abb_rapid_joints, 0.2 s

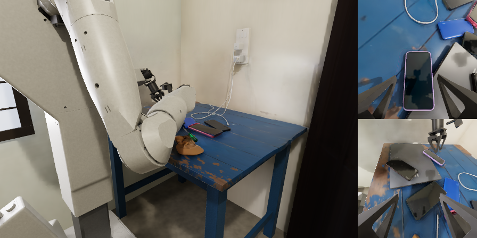R joints 5 -35 24 115 -1 -22 49, 423 -33 119, 23 82 -53, 97 -20 11, 89. L joints 15 20 -5 -85 -33 44 80, 616 247 69, 24 -49 -84, -75 -64 16, 89. Camera -229 -824 411, 64 70 -31, 74 -68 0
T_ROB_R: MoveAbsJ [4.6,-35.4,23.8,115.1,-0.9,-21.6,49.4], vmax, fine, tool0;
T_ROB_R: g_MoveTo 89.2;
T_ROB_L: MoveAbsJ [14.7,20.0,-4.6,-84.8,-33.3,44.1,79.7], vmax, fine, tool0;
T_ROB_L: g_MoveTo 89.3;

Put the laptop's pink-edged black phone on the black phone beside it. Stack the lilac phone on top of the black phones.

T_ROB_R: MoveAbsJ [-1.5,-35.2,28.4,112.4,0.2,-20.2,55.2], vmax, fine, tool0;
T_ROB_L: MoveAbsJ [14.3,19.0,-4.0,-84.7,-34.6,43.6,80.1], vmax, fine, tool0;
